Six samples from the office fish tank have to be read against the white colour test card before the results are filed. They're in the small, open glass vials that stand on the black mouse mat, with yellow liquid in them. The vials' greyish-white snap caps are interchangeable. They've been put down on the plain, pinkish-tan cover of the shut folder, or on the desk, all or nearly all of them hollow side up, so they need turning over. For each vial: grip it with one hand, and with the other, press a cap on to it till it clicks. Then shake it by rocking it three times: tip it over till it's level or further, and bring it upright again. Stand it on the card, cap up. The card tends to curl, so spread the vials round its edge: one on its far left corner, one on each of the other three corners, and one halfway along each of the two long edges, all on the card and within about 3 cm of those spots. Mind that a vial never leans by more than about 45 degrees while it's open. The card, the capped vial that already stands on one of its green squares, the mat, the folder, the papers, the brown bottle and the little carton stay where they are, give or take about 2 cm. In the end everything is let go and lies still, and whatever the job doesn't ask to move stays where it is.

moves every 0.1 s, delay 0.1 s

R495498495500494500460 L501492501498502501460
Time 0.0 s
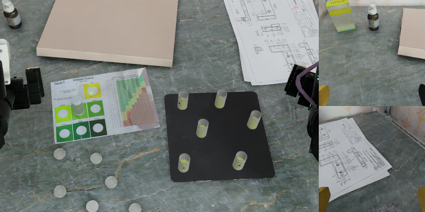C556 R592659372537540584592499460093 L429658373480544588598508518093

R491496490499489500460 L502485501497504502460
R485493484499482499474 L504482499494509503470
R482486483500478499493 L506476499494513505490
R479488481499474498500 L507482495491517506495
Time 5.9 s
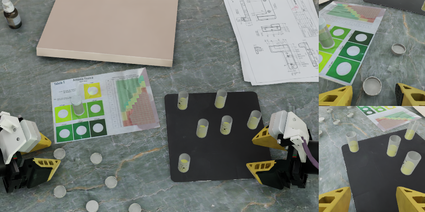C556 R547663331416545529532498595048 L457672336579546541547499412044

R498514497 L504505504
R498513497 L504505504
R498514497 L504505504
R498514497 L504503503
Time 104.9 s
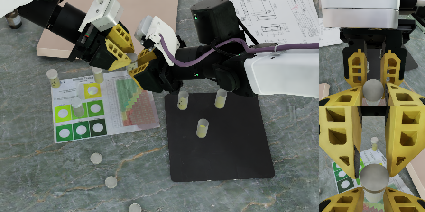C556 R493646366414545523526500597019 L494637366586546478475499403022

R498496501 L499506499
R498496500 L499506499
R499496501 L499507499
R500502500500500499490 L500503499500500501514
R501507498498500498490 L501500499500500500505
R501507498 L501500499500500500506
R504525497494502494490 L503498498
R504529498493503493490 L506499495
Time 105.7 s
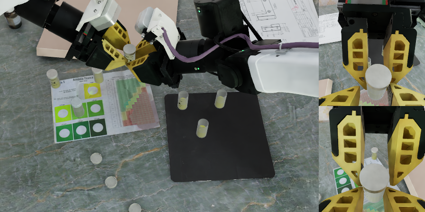C556 R492640366411539523524496597019 L493638367585548479477500403028

R505530498492503493490 L507498495498502498500
R505530498492503493490 L507498495498502498500
R510531497492503493490 L507498495498502498515
R516532495492503493490 L507498495498502498515
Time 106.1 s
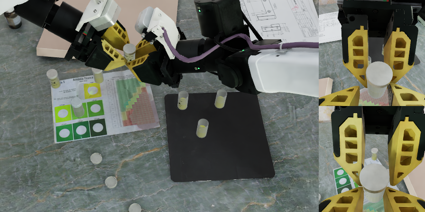C556 R492640366411539523523496597019 L493638367585548480477500403028

R528532490492508495490 L508496494498502497508
R538533486492512496490 L508496494498502496500
R537537484491512495490 L508495494498502496500
R533551484484514492490 L504493497498501496500
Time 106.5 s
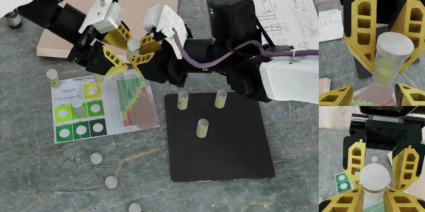C556 R495632363408529526523487596019 L494640366584550478475499403043

R526568489479513489490 L500492499499499496500
R523577492476512486490 L499492500499499496500
R521577497476512485490 L499492500499499496500
R521576498476512484490 L500494500499499497500
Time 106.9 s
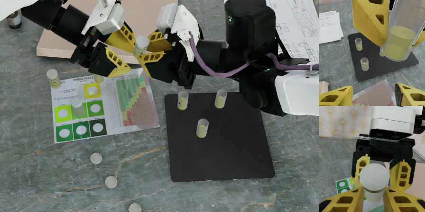C556 R497627361407522529526485595019 L495639366584548477474499403043

R521578497476512483490 L500495499
R521579497476511483490 L499497499
R519574497477510484490 L499498499
R518561492480511487490 L499498499
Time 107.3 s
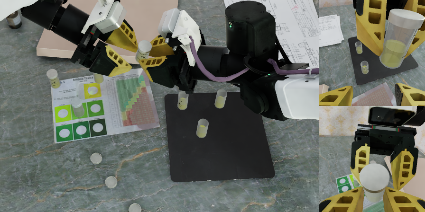C556 R498632360408525531528488595019 L495638365586546477474499403043

R517548488483511489490
R515531485487509492490 L499499500
R511514486491507496490 L499498500
R507504488494505497490 L499498500
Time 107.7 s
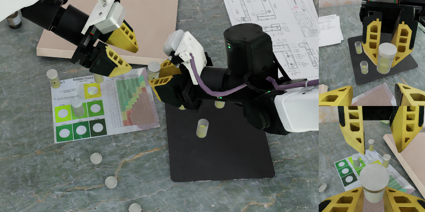C556 R503644359414535536538497593019 L495639365586546476474499403043

R504501487496504498490 L499498500
R502502487496505499490 L499498500
R503503485497505499490 L499497500
R502500486498506500490 L500498500
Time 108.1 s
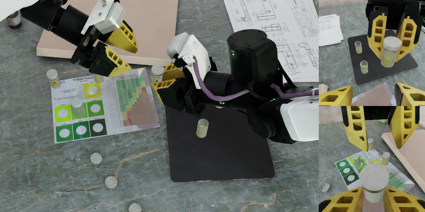C556 R504643356415535539542499591019 L495639365586546477474498403043

R502499491498505500490 L500498500
R501499494499503499490 L500498500
R501501496498502498490 L500498500
R501503495498501498490 L500498500
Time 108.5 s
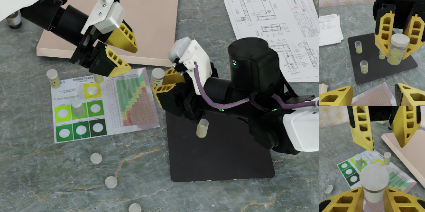C556 R504642354416534542545500590019 L495639365586546477475498403043

R501503495 L500498500
R501503494
R501503494498500498490
R501505495498500497490
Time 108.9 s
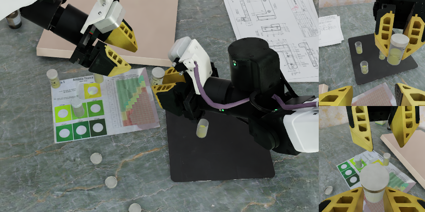C556 R504642354416533543545500589019 L495638365586546477475499403043

R502507497497500497490
R502509498497500497490
R502507498498500498490
R501504499
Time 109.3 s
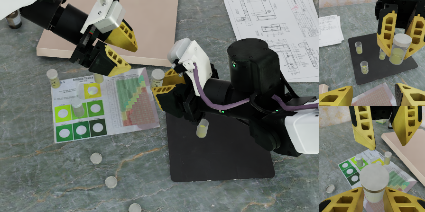C556 R504642353416535542545501589019 L495638365586546477475499403043

R501502500
hold
hold
hold
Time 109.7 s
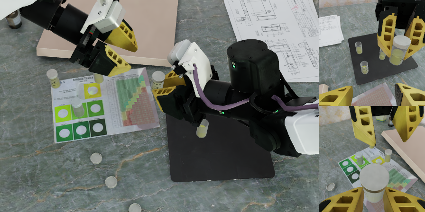C556 R505643353417536542546501589019 L495638365586546477475499403043

hold
R500500501480508510490 L493498496500497500500
R500500501460516520490 L486495492500494501500
R500500501446522528490 L476494485502489501500
R500500501439525531490 L470492484505485501500
R500500501450521525490 L476495490505487501500
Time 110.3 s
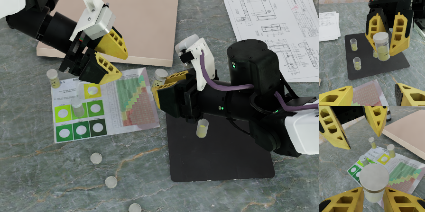C556 R505643353417536542554537575019 L490637359587546481481494402043

R500500502450521525490 L478501493506486501500
R500500502447522527490 L478510492506485501500
R500500501453519524490 L479514490504486501500
R500500501450520525490 L480514492506485501500
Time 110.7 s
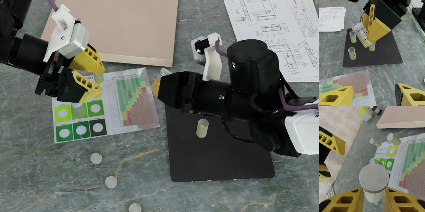C556 R505643353417536542552578535019 L481637350588547494496494400043

R500500501446522527490 L481516493507485500500
R500500501453519524490 L484517495506487501500
R501500502448522526490 L485518496506488501500
R501500502442524529490 L486520498507488500500
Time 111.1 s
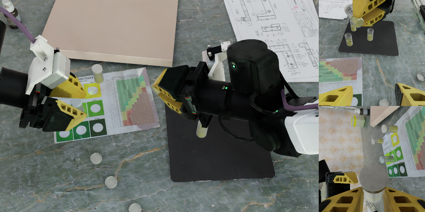C556 R505643353417536542533593485019 L475642342588547506510494401043

R500500502450521525490 L486525494506488500500
R500500501462516520490 L487524496507488500500
R500500501496502502490 L490520501508490500500
R500500501526489487490 L491518504508491500500
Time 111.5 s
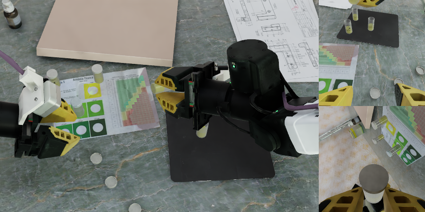C556 R505644353417536542508583445019 L471650336587547515520493402043

R500500501549480476490 L493516506508493501500
R500500501562475469490 L493515506508494501500
R500500501568472466490 L494513506508495501500
R500500501571471465490 L494512506508495501500
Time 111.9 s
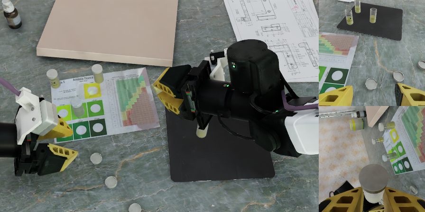C556 R505643353417536542532593483019 L469657332586546522528494404043

R500500501572470464490 L495510507508495501500
R500500501572470464490 L496509508507496501500
R500500501554478473490 L497505510507497502500
R500500502554478473490 L497504510507497502500
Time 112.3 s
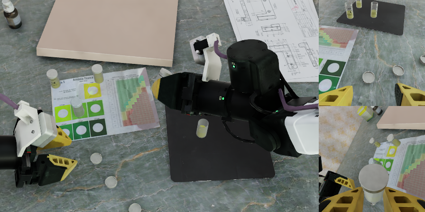C556 R505643353417536542555567551019 L468661330586545525531495405043

R500499502556478472490 L497506508506498502500
R500499502546482477490 L497506507505498502500
R500499501537485482490 L497506508505498501500
R500499501531487485490 L497508507505498501500
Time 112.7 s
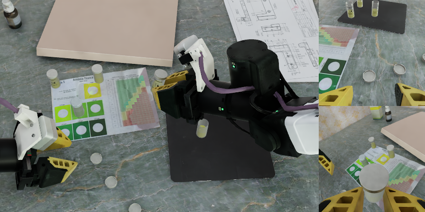C556 R505643353417536542551521583019 L468662330585545527531497405043

R500499501502499500490 L497510506504498501500
R500499501474511514490 L498510506503498501500
R500499501451520525490 L498506508503498501500
R500499502439526531490 L498504509504498502500
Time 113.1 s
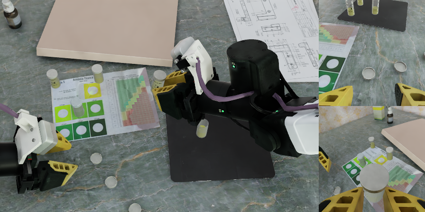C556 R505643353417536542551521583019 L468664330585544528532497405043

R500499502433528534490 L498503508503499502500
R500499502429529536490 L498504507503499502500
R500499501428530537490 L498504507503499502500
R500499501427530537490 L498504507503499502500
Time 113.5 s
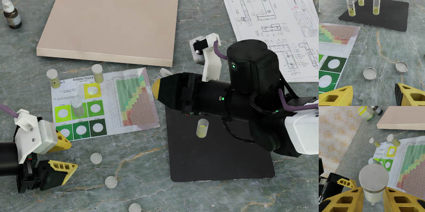C556 R505643353417536542552577537019 L468664330585544528533498406043

R500499502427530537490 L498503506
R500500502427530537490 L499501504
R500500502440525531490 L499500503
R500500502452520524490
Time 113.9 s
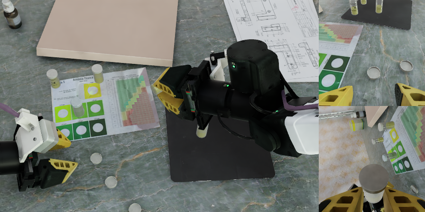C556 R505644353417536542522591465019 L467665332584545530534500406043

R500500502490504506490
R500500501522491489490
R500500501547481477490
R500500502560476470490
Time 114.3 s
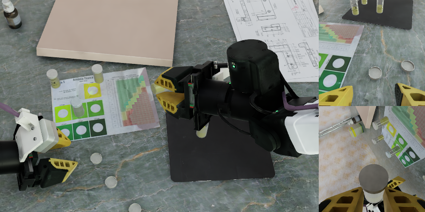C556 R505644353417536542515588454019 L467665332584545530534501406043

R500500501567473467490
R500500501571471465490
R500500501572470464490
R500500501573470463490
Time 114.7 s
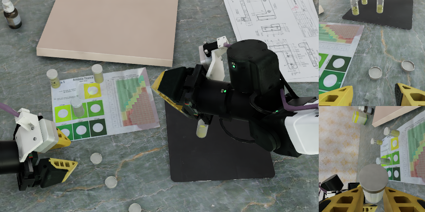C556 R505643353417536542547586518019 L467665332584545530534501406043

R500500501574470463490
R500499501574470463490
R500499501561475470490
R500499501548480476490
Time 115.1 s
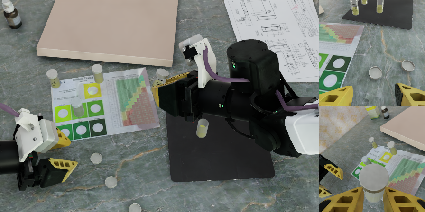C556 R505643353417536542554534577019 L467665332584545530534501406043

R500499501511496495490
R500499501478509511490
R500499501454519524490
R500499501440525531490
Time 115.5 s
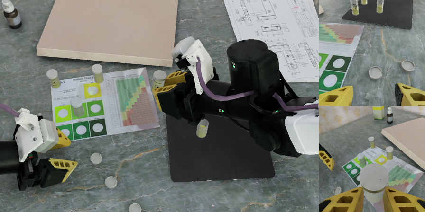C556 R505643353417536542551522583019 L467665332584545530534501406043

R500499501433528534490
R500499502430529536490
R500499501428530537490
R500499501427530537490
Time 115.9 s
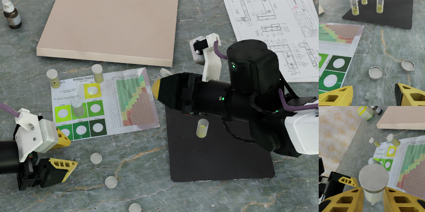C556 R505643353417536542552577537019 L467665332584545530534501406043

R500499502427530537490
R500499502427530537490
R500499502440525531490
R500500502453520524490
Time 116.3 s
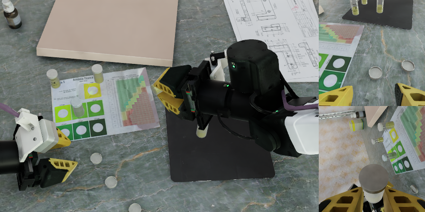C556 R505644353417536542522591465019 L467665332584545530534501406043

R500500502490504505490
R500499501523491489490
R500500501547481477490
R500500502560475470490
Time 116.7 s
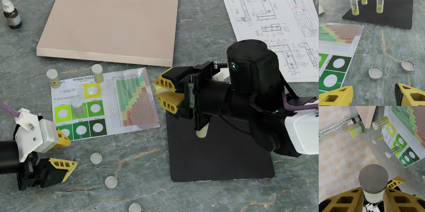C556 R505644353417536542515588454019 L467665332584545530534501406043

R500500501567472467490
R500499501571471465490
R500499502572471464490
R500499502573470464490
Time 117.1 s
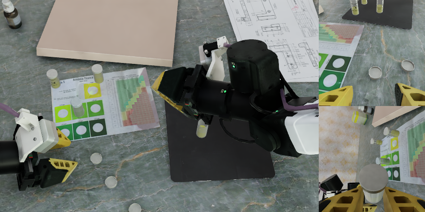C556 R505643353417536542547586518019 L467665332584545530534501406043

R500499502574470463490
R500499501574470463490
R500499502554478473490
R500499501534486484490
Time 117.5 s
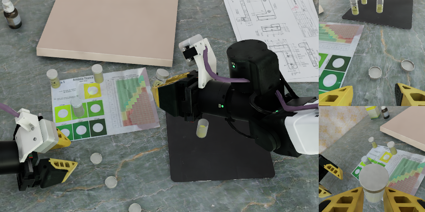C556 R505643353417536542554534577019 L467665332584545530534501406043

R499498501518492492490
R500499501510496496490
R500499502506498498490
R500499501503499499490
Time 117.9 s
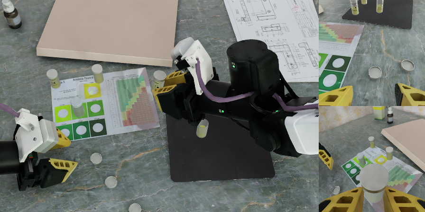C556 R505643353417536542549512586019 L467665332584545530534501406043

hold
hold
hold
hold
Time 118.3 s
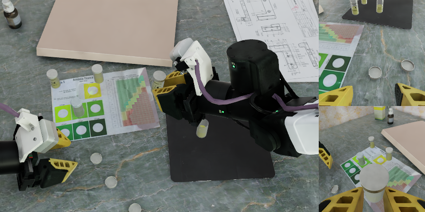C556 R505643353417536542548510587019 L467665332584545530534501406043

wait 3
R497501508500506500490 L503500503
R495503514499511499490 L505501505501501500500
R492507526499518498490 L508502506
R487509535499523498490 L509501508504502500500
R486505544501527498490 L510500509505502500500
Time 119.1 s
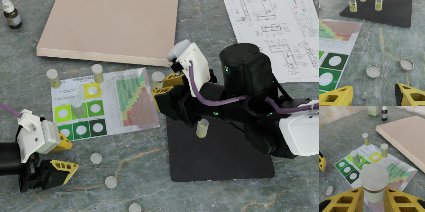C556 R504647355422540548556510582019 L468667331584545528533498406043

R486500548502530499490 L510500510505502500500
R488498550503531499490 L510500510504502500500
R490500549503531499490 L510499511505501500500
R492507547502532499490 L510499512505501501500
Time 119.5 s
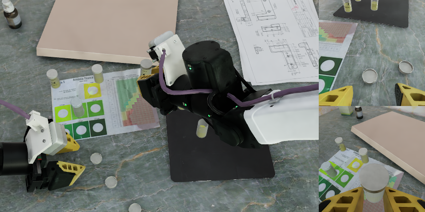C556 R499650367439544566575506566019 L471669331586545525529497404043

R494513543500532498490 L510498513506501501500
R496520539499532497490 L510498513505501501500
R498525535498531496490 L510499513505501500500
R502533527498531495490 L510500511504502500500
